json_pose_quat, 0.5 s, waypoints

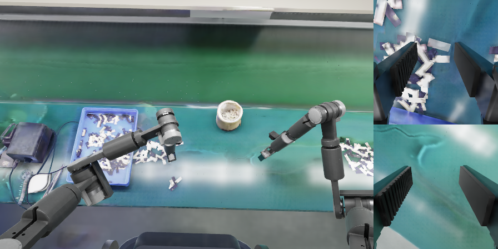R 465 -314 70, -2 23 -97, 56 -81 -20, 52. L 465 80 48, 0 1 -100, -94 -35 0, 42. Camera 20 2 1193, 45 1 -89, 3 -100 1
{"right": {"position": [0.465, -0.314, 0.070], "rotation": [0.114, -0.950, -0.290, -0.023], "gripper": 0.052}, "left": {"position": [0.465, 0.080, 0.048], "rotation": [0.004, -0.823, 0.569, 0.004], "gripper": 0.042}}

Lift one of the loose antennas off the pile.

{"right": {"position": [0.468, -0.284, 0.066], "rotation": [0.145, -0.918, -0.367, -0.046]}, "left": {"position": [0.461, 0.078, 0.037], "rotation": [0.004, -0.737, 0.676, 0.004]}}
